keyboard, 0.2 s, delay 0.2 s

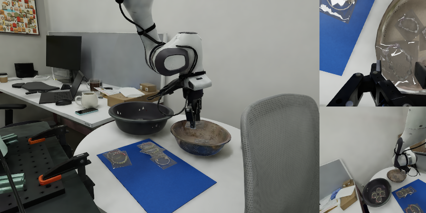R 158 288 718, 19 97 11, 44 -19 88, 55. Camera 447, 2 30 95, 100 -5 0

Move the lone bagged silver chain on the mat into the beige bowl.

> d18 f32 w30 i1 q5 l3 x39
